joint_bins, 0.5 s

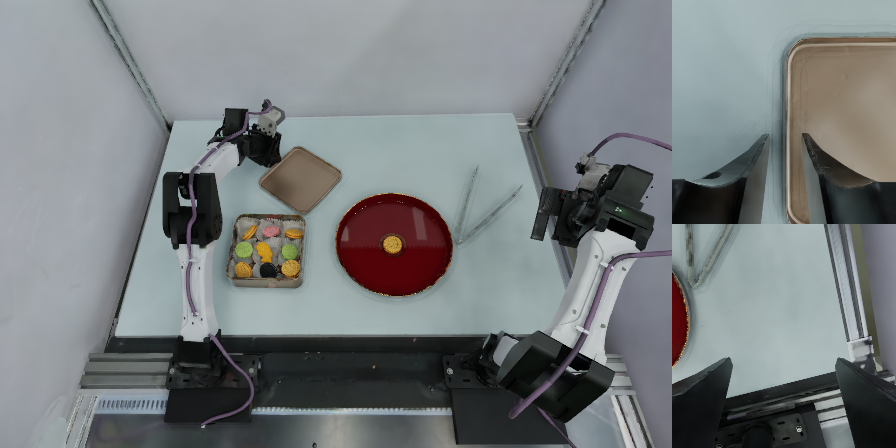R joints -33 65 69 -61 -10 -15, 225 -425 229, 55 -15 -82, -26 -97 0, 85. L joints -4 139 109 -16 25 24, 598 214 50, 61 -45 -65, -60 -80 -1, 26. Camera -175 0 967, 51 3 -86, 1 -100 -3

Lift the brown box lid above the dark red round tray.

128 128 128 128 128 128 255 128 128 128 128 128 129 77
